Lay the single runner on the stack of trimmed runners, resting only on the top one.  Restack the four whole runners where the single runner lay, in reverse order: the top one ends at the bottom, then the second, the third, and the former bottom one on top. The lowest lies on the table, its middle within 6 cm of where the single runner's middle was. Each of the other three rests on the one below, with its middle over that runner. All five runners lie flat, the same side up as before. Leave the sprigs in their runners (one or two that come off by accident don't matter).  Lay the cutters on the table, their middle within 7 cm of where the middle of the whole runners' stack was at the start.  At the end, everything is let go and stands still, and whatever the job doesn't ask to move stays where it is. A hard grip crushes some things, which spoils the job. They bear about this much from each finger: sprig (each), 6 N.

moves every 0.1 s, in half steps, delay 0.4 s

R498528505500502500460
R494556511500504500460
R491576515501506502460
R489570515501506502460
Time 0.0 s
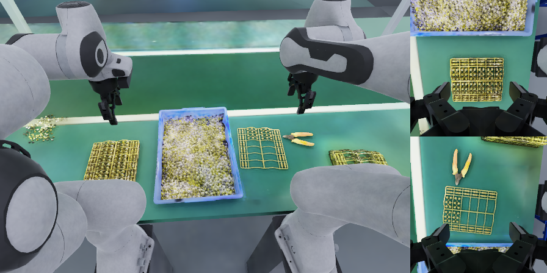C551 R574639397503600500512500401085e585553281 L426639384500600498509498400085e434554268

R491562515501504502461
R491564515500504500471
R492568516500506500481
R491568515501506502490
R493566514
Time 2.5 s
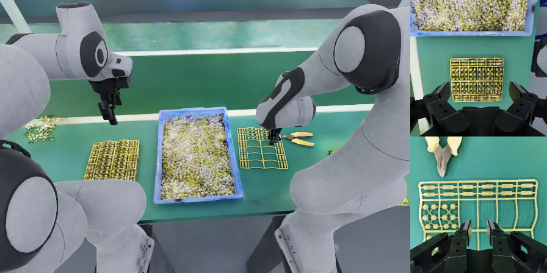C551 R568701406500600500499500400024e579549336 L426639384500600498509498400085e434554268

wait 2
R501514502
R501524502
R501530504
R501522504
R501516504
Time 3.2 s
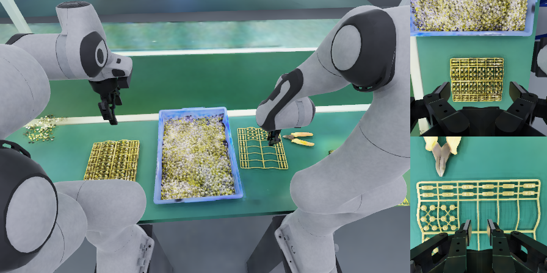C551 R568702407500600500499500400024e579550339 L426639384500600498509498400085e434554268

R501516502
R501518502
R501516502
R500512500
R500508500
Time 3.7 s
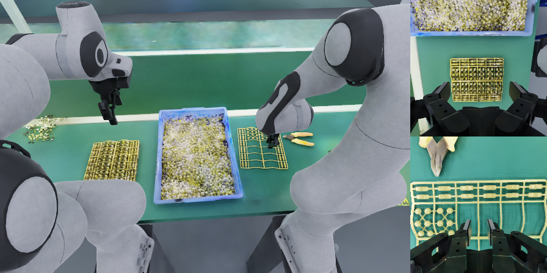C551 R569708407500600500499500400024e578552344 L426639384500600498509498400085e434554268

hold
hold
hold
R499502503500500500476
R499502503500500500476
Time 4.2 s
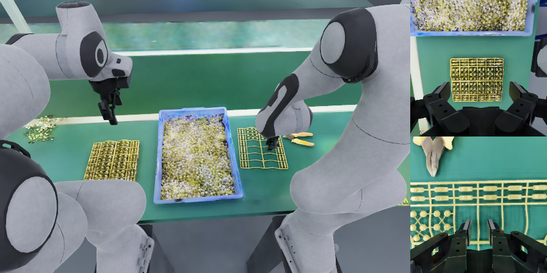C551 R569710407500600500499500400024e578553347 L426639384500600498509498400085e434554268

R500500500500500500479
R500500500500500500489
hold
hold
hold
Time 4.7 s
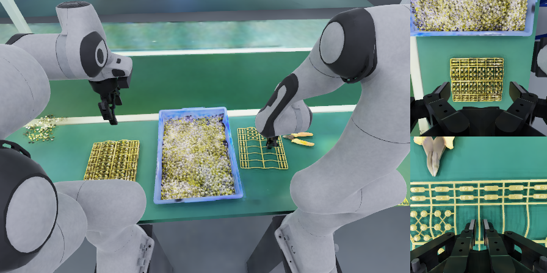C551 R569710407500600500499500400003e578553347 L426639384500600498509498400085e434554268

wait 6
R500484500
R500468500
R499442498
R499432496
R501430497
R501432497
R501462497
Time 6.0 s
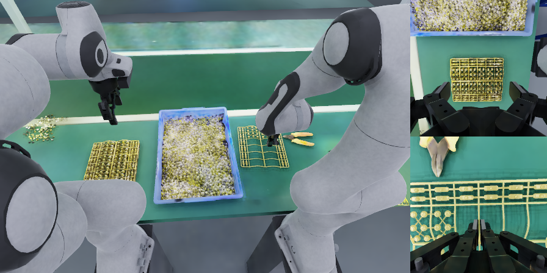C551 R569704407500600500499500400003e579551341 L426639384500600498509498400085e434554268

R499488498
R499508498
R499504503
hold
hold
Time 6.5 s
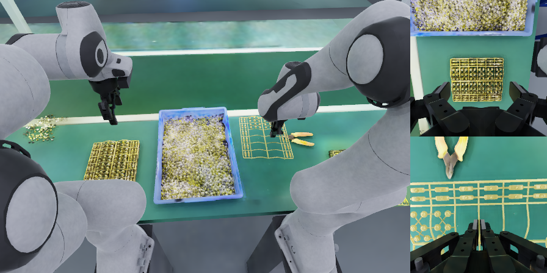C551 R569692407500600500499500400003e580547326 L426639384500600498509498400085e434554268

hold
hold
R526500490
R551498477
R569498468
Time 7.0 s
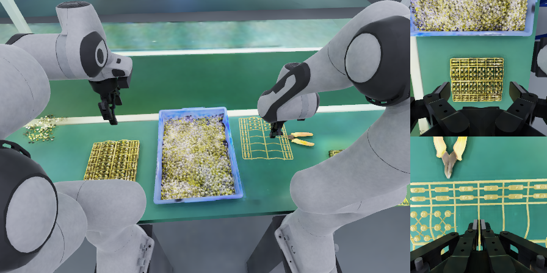C551 R569692407500600500499500400003e580547326 L426639384500600498509498400085e434554268

R565496469
R560500472
R562500473
R562500471
R562498471
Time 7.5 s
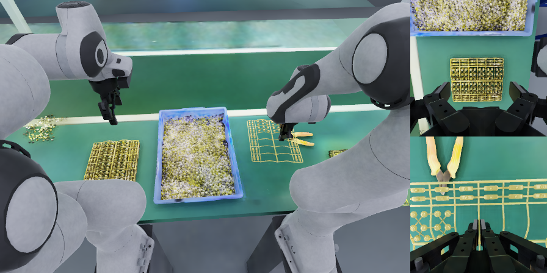C551 R580692402500600500499500400003e582546322 L426639384500600498509498400085e434554268

R563498470
R564498472
R562498473500502500497
R562500471
R561500469
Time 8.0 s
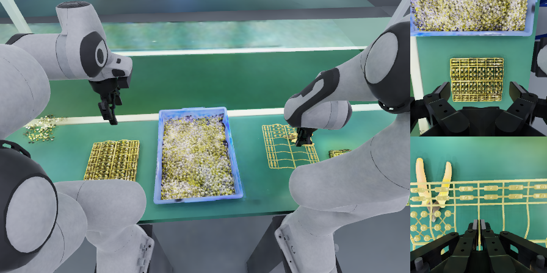C551 R597692394500600500498500400003e584546316 L426639384500600498509498400085e434554268

R561498469
R562498471
R562498471
R563500470
R562498473
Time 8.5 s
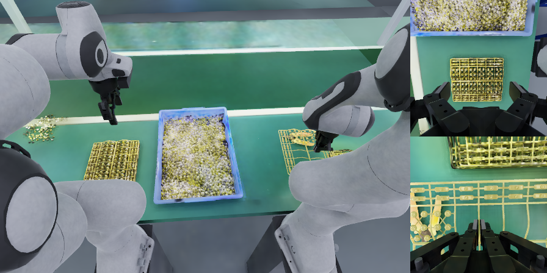C551 R613692387499600500497500400003e586546312 L426639384500600498509498400085e434554268

R562500473
R562500473
R562502471
R564500472
R562500473
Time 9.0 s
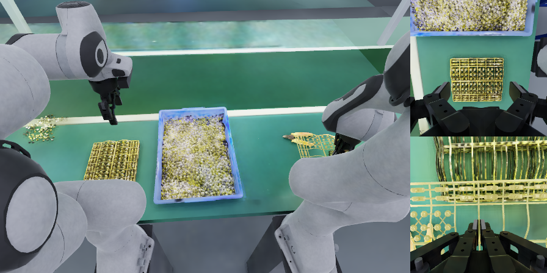C551 R629691380499600500497500400003e588546310 L426639384500600498509498400085e434554268

R564500472
R562502471
R562502471
R560502473
R555500476500502500497
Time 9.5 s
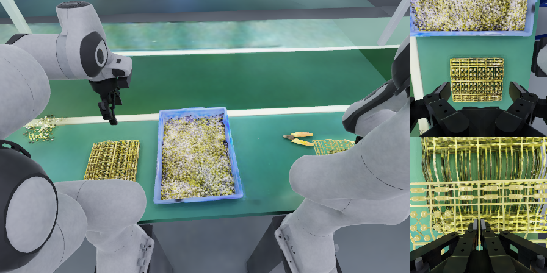C551 R645691373500600500497500400003e591546311 L426639384500600498509498400085e434554268

R536500483
R525510488
R522518491
R527520491
R521514494
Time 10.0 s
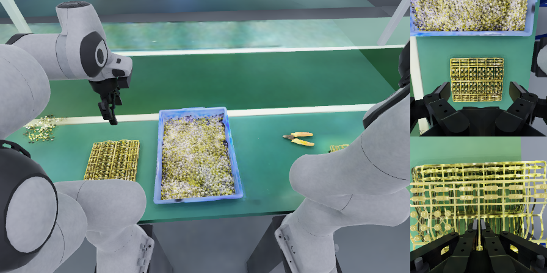C551 R660691366500600500496500400003e595547315 L426639384500600498509498400085e434554268

R510506498
R504510499
R502514499
R502518499
R502516499
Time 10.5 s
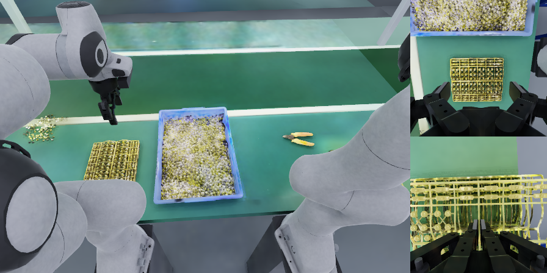C551 R664694364499600500497500400003e598548321 L426639384500600498509498400085e434554268

R503514501
R503510501
R503506501
hold
hold
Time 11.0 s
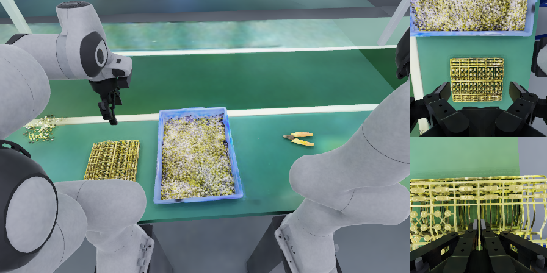C551 R664697364499600500497500400003e600548324 L426639384500600498509498400085e434554268

hold
R500498500500500500514 L481522507
R500496500500500500514 L460544514
R500494500500500500512 L451554518497500499500
R491466504 L455548518
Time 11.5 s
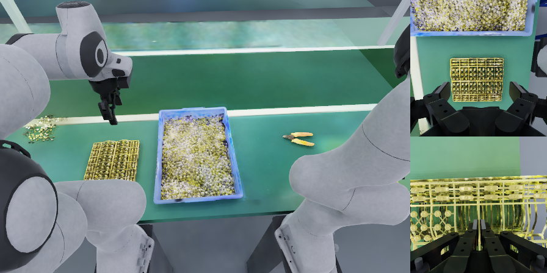C551 R664698364500600500497500400003e600549325 L426639384500600498509498400085e434553269

R480440508500496500500 L458542519
R477430507 L457544517
R459464510501494502500 L457548515498500501500
R442496521499490503500 L459546516
R428504531499488503500 L455546518498502501500
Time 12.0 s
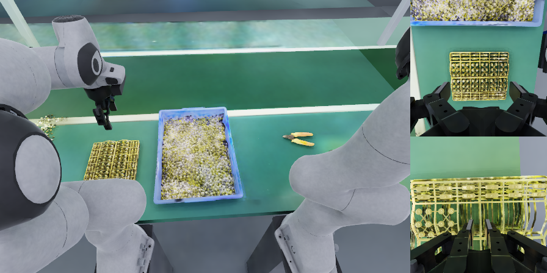C551 R663692365500600500498500400017e598548321 L416650388501600497509496400085e433550278

R437496530503490501500 L455546516
R439496525503490501500 L455546516497500499500
R435502526501490502500 L455546518
R434502529501490502500 L454546521
R437500530503490501500 L455546518498500501500
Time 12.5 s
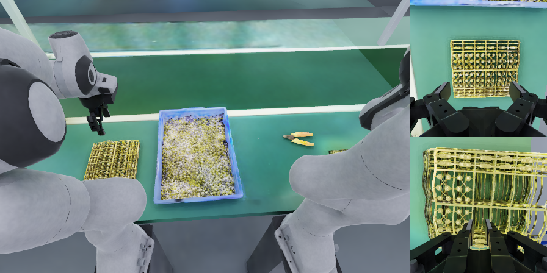C551 R649687371498600501507502400017e592546308 L405663392501600495509495400085e431547291

R434500529503490501500 L457546515
R434500529501488502500 L457548517
R434500529501488502500 L458548519497502499500
R436500528501490504500 L457548517
R434500529501490504500 L462550518
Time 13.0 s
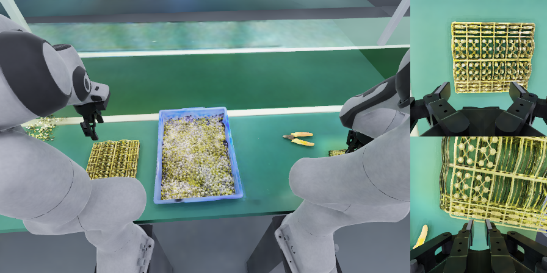C551 R632688379496600502517503402017e589547305 L394675395501600493509493401085e427546307

R435500531501490502500 L467554515
R435500531501490502500 L472558511
R436502528501490502500 L478560511
R436504528501490504500 L486564508
R436504528501490502500 L491564506
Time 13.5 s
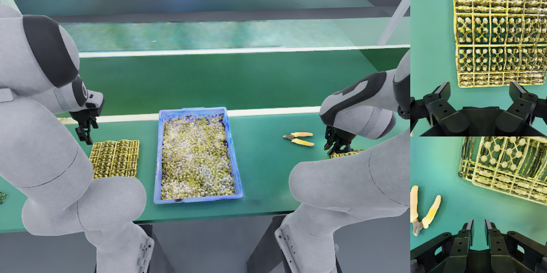C551 R615688386493600502528504404017e589546305 L384688399501600491508491401085e423549324

R434502524501488502500 L494538507
R434502522501488502500 L495510504
R433502521501490504500 L499492503
R432502519501490504500 L502496499
R432502512501488502500
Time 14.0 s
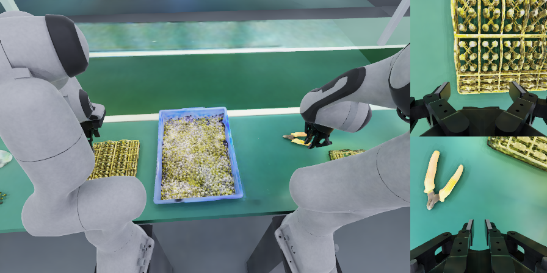C551 R598688393491600502539506408017e589546308 L380704400501600491508491401085e420554337

R431502511501488502500
R431502506501488502500
R431502504501488504500
R432502502500488504500
R430502498499488503500
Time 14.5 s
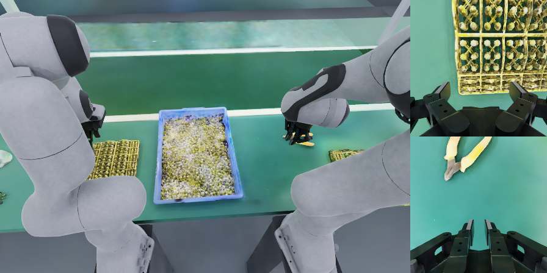C551 R580688397488599502549508413017e588546312 L381703400501600492508492401085e420555338

R429502496501488502500
R430500492501488502500
R432500486501488504500
R433502484499488503500
R430502483499488503500
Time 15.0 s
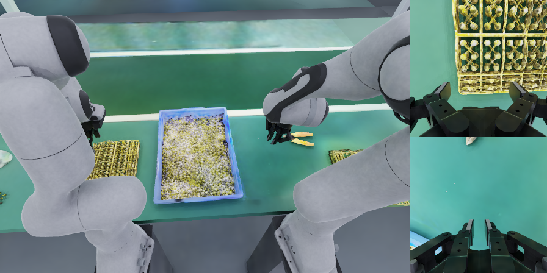C551 R561688397486599501559509420017e586546315 L381703400501600492508492401085e420555338

R432502482499488503500
R432500482501488504500
R433500479501488504500
R433502478499488503500
R433502479499488503500
